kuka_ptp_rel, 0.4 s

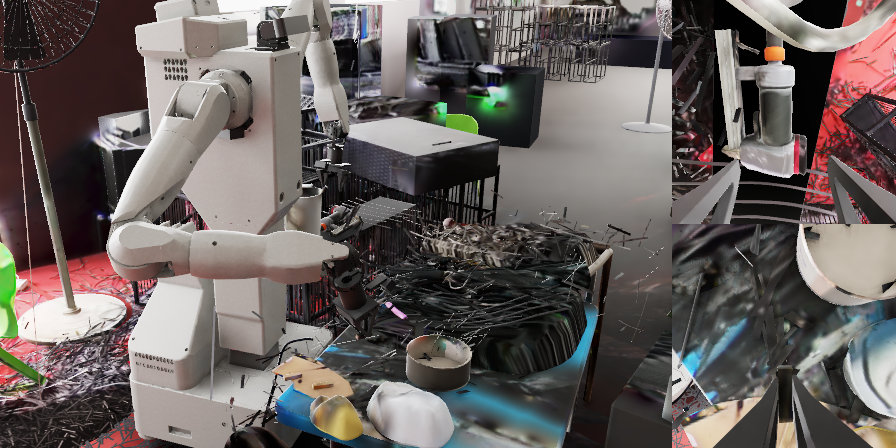R joints 3 -56 15 108 -4 -54 53, 472 -332 610, 20 28 -94, 79 -62 -1, 10. L joints 9 126 -86 -124 -6 -13 12, 50 567 659, -3 -16 -99, -99 17 1, 66. Camera 889 -1653 1381, -33 88 -34, 94 35 0

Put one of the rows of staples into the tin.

R: PTP_REL {A1 -12.71, A2 2.20, A3 10.51, A4 -5.65, A5 5.59, A6 0.85, A7 6.43}
R: GRIP(6.8)
